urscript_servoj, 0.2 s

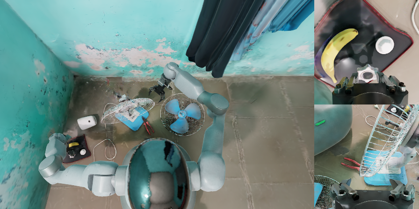R joints 19 72 -59 58 16 17 -81, 510 23 355, -30 39 -87, 61 78 14, 89. L joints 55 -25 14 -40 -12 27 53, 120 729 60, -30 10 -95, -45 -89 5, 39. Camera 69 3 1450, 34 0 -94, -1 -100 0
servoj([0.3394, 1.2508, -1.0221, 1.0079, 0.2818, 0.3050, -1.4066]) # right
rq_move(19) # right
servoj([0.9539, -0.4440, 0.2405, -0.6993, -0.2121, 0.4639, 0.9247]) # left
rq_move(151) # left

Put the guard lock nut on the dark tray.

servoj([0.9148, -0.4888, 0.2736, -0.6687, -0.1584, 0.4766, 0.8978]) # left
rq_move(180) # left
